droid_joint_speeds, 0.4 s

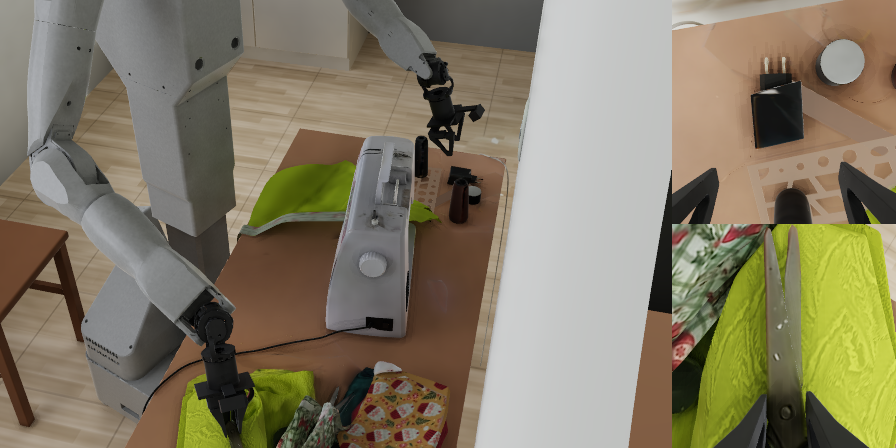R joints -9 -30 7 65 -67 -38 -38, 583 -537 86, 36 -28 -89, -61 -79 0, 23. L joints 2 57 -30 -86 85 39 -29, 493 485 117, 33 7 -94, 19 -98 -1, 75. Torso joints -65. Base. Camera 1281 -1222 1347, -44 64 -63, 83 56 0

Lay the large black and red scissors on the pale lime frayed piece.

[-0.04, 0.00, 0.05, -0.11, 0.05, 0.07, 0.09, 0.89, 0.00, 0.00, 0.00, 0.00, 0.00, 0.00, 0.00, 0.17, 0.000, 0.000, 0.000, 0.000]
